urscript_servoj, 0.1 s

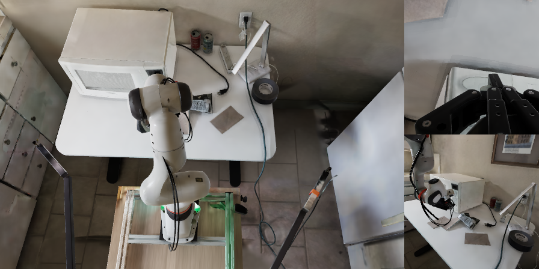R joints 11 34 4 -137 3 207 -7, 591 155 66, 56 16 -82, -27 96 0, 0. Camera -294 -109 1428, 45 2 -89, 4 -100 0
servoj([0.1920, 0.5963, 0.0687, -2.3942, 0.0533, 3.6162, -0.1137])
rq_move(254)

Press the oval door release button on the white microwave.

servoj([0.1692, 0.6319, 0.0713, -2.3161, 0.0306, 3.5460, -0.1228])
rq_move(255)
